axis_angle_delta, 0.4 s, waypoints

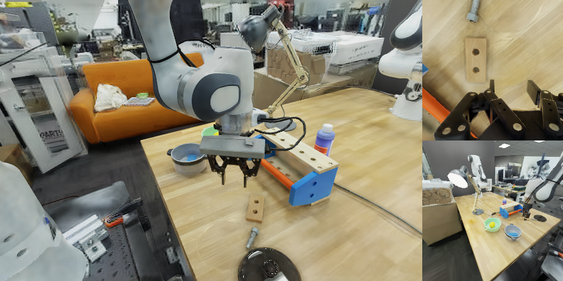R 443 23 61, 0 -2 -100, -68 73 -1, 57. Camera 161 -336 451, 45 75 -49, 84 -53 -5

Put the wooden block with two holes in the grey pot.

position: 2.0 -6.6 -2.5; rotation: 0.41 0.11 -0.90 1.8; gripper: 6.5
